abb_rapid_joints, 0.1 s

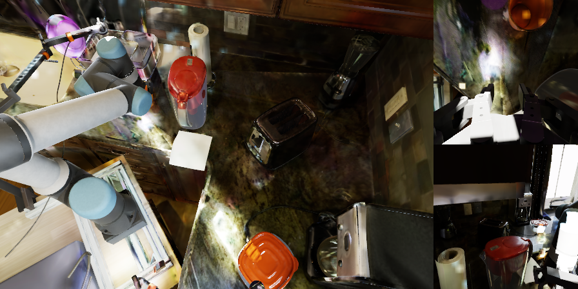R joints -150 -98 131 -129 -92 -65, 279 304 151, 10 2 -99, 99 8 11, 35. Camera 195 -385 962, 25 41 -88, 85 -53 0
MoveAbsJ [-150.1,-97.9,131.0,-128.6,-92.1,-64.9], vmax, fine, tool0;
g_MoveTo 35.1;

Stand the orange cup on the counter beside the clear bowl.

MoveAbsJ [-141.2,-89.4,124.4,-132.3,-93.5,-65.2], vmax, fine, tool0;
g_MoveTo 35.2;
